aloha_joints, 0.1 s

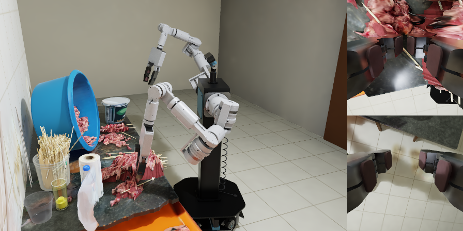R joints 63 44 140 73 -58 92 -14, 446 -468 1037, 34 5 -94, 49 -86 13, 68. L joints -14 28 -25 -90 -93 116 -35, 479 640 828, 20 -2 -98, 7 -100 3, 22. Torso joints 56. Base. Head 0 30. Camera 382 1985 1640, -6 -94 -34, -100 6 0
[-0.243, 0.488, -0.433, -1.572, -1.615, 2.027, -0.609, 0.21, 1.092, 0.770, 2.448, 1.277, -1.019, 1.598, -0.251, 0.67, 0.056, 0.000, 0.000, 0.000, 0.000, 0.524]

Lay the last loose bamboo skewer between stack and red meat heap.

[-0.265, 0.513, -0.390, -1.549, -1.639, 2.050, -0.805, 0.22, 1.092, 0.770, 2.449, 1.277, -1.019, 1.598, -0.251, 0.72, 0.056, 0.000, 0.000, 0.001, -0.001, 0.525]
